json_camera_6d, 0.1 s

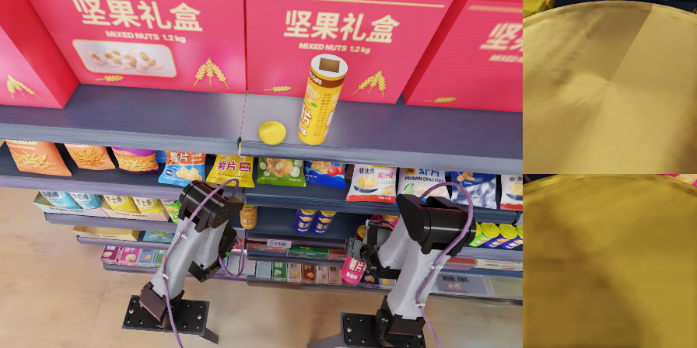R 344 249 976, 12 4 99, 97 22 -13, 68. L -157 200 993, -11 -27 96, 99 -7 9, 68. Camera 1173, 2 -55 -84
{"right": {"position": [0.344, 0.249, 0.976], "rotation": [0.220, -0.975, 0.014, 0.968, 0.217, -0.127], "gripper": 0.068}, "left": {"position": [-0.157, 0.200, 0.993], "rotation": [-0.038, -0.961, -0.275, 0.993, -0.066, 0.094], "gripper": 0.068}}

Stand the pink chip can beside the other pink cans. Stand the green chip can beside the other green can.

{"right": {"position": [0.343, 0.241, 1.016], "rotation": [0.212, -0.971, -0.114, 0.967, 0.225, -0.120], "gripper": 0.058}, "left": {"position": [-0.158, 0.202, 1.025], "rotation": [-0.053, -0.929, -0.366, 0.990, -0.096, 0.100], "gripper": 0.058}}
